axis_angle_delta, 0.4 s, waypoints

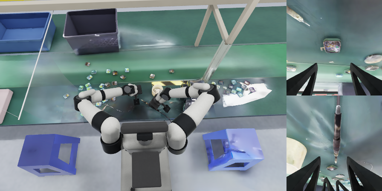R 334 -82 64, 23 27 -94, -79 62 -2, 49. L 450 58 60, 43 6 -90, -14 99 0, 61. Camera -181 8 1202, 46 -1 -89, -5 -100 -1

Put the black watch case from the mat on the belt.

right position: -0.7 -0.8 2.3; rotation: 0.15 0.85 0.50 1.2; gripper: 5.0
left position: 0.0 -0.1 0.0; rotation: -1.00 0.07 -0.02 0.1; gripper: 6.2
